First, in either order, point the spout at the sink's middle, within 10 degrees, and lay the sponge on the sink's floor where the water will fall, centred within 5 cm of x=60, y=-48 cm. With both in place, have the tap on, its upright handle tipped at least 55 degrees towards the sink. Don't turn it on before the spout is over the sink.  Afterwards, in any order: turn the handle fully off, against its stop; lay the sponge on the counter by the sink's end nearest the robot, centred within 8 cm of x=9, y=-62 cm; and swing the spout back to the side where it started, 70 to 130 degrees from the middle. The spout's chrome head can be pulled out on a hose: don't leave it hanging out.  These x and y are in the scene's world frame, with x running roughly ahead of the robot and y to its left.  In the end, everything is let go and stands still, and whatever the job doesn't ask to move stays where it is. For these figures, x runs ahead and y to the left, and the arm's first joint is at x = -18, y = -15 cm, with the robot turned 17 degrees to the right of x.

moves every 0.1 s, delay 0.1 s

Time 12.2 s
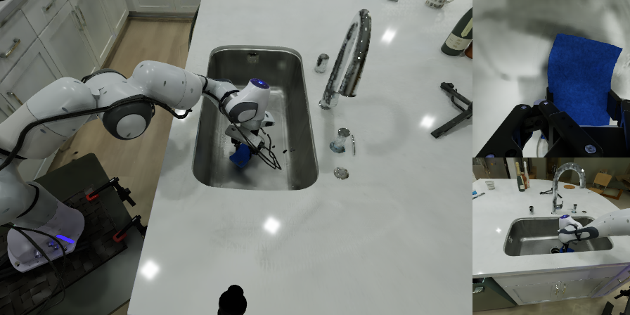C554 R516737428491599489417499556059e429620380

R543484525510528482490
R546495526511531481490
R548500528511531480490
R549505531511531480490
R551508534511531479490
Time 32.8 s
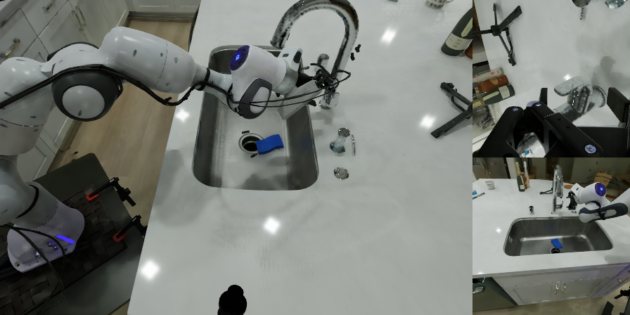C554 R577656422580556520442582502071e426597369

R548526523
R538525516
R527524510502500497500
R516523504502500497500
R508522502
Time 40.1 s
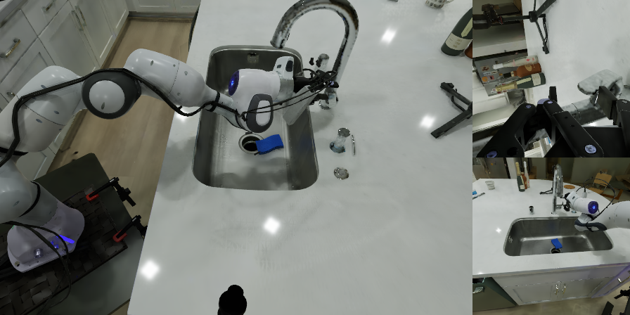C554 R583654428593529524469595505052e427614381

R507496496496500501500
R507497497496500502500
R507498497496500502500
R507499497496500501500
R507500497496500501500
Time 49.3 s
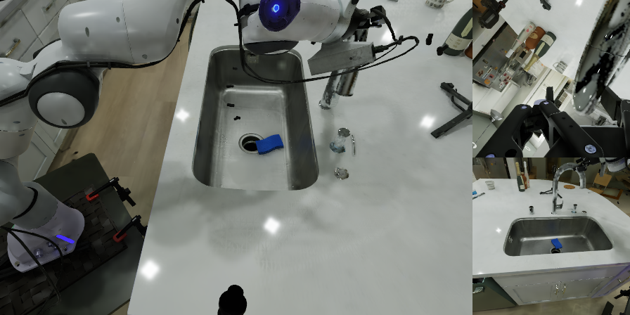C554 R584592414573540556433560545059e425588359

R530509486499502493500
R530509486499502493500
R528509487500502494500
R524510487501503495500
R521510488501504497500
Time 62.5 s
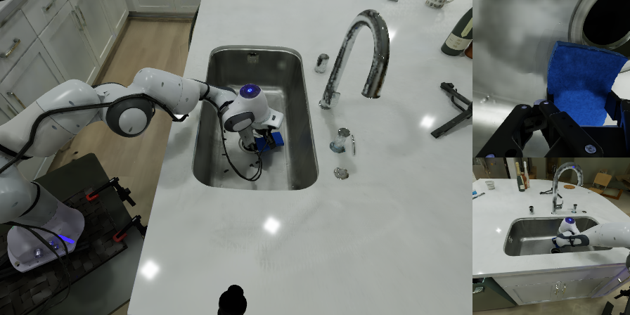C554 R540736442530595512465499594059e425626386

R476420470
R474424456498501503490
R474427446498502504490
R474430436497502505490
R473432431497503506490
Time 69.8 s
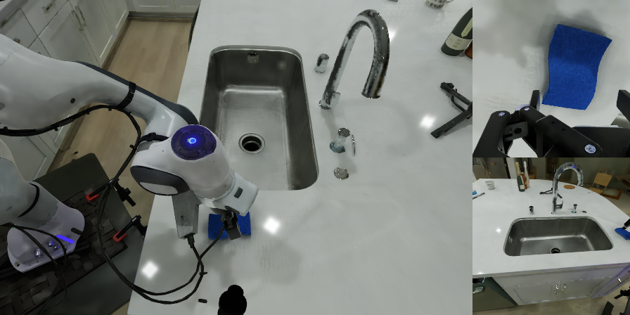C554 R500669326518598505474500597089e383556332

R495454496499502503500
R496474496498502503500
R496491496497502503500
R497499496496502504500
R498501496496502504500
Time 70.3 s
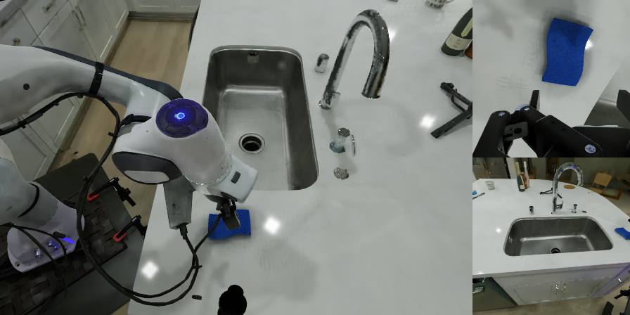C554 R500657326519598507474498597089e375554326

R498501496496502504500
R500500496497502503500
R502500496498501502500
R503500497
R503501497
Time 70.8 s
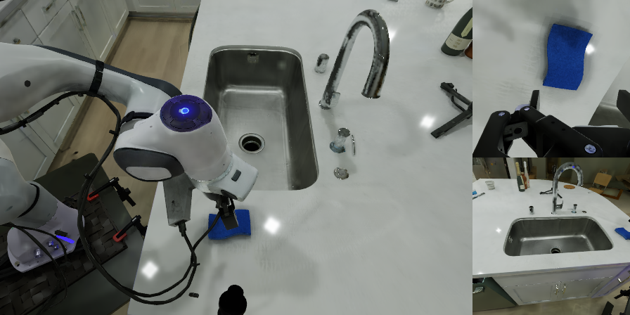C554 R499657325516599504476500597089e375554327

R502501498
hold
hold
hold
hold
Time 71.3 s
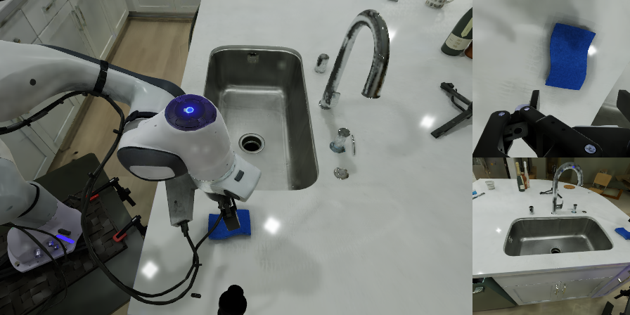C554 R499657325515599503476500597089e377554328

hold
hold
hold
hold
hold
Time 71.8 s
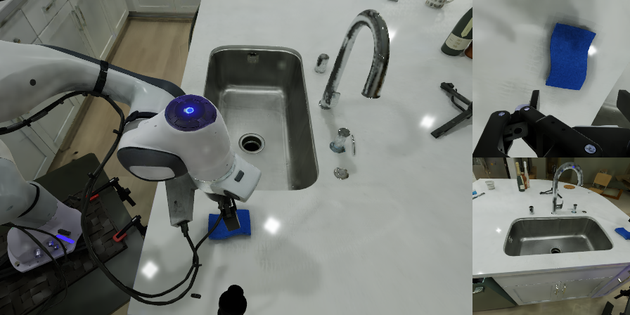C554 R499657325515599503476500597089e377554328

hold
hold
hold
hold
hold
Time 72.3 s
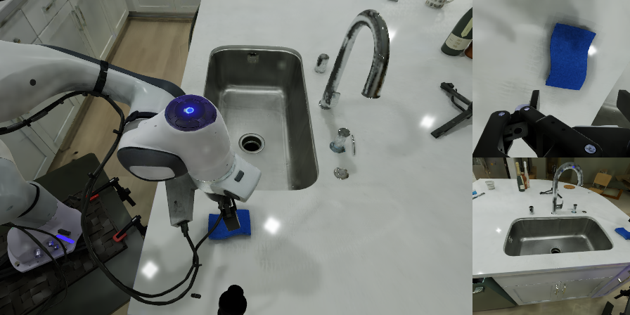C554 R499657325515599503476500597089e377554328

hold
hold
hold
hold
hold
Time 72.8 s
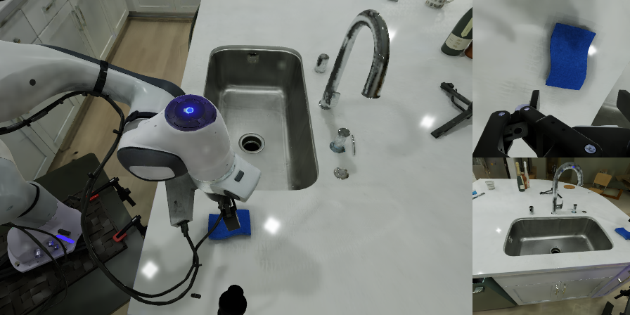C554 R499657325515599503476500597089e377554328

done
